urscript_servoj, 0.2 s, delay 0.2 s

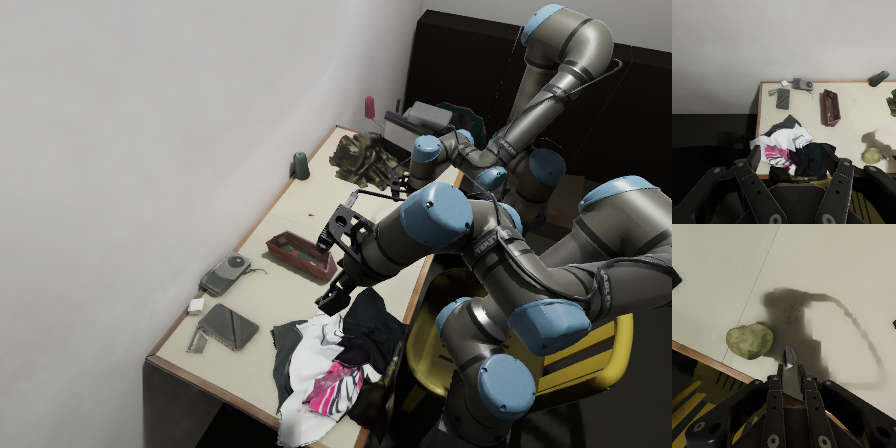R joints -34 -95 -127 -49 91 28, 345 -104 70, 0 0 -100, 47 -88 0, 24. L joints -46 -54 -109 -85 71 39, 378 445 441, 51 0 -86, 1 -100 0, 87. Camera 208 775 1050, 28 -58 -76, -90 -43 0
servoj([-0.5925, -1.6548, -2.2153, -0.8577, 1.5942, 0.4868]) # right
rq_move(184) # right
servoj([-0.7970, -0.9370, -1.9015, -1.4816, 1.2444, 0.6891]) # left
rq_move(1) # left

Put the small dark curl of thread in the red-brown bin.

servoj([-0.6443, -1.7732, -2.0510, -0.9021, 1.5938, 0.4623]) # right
rq_move(185) # right
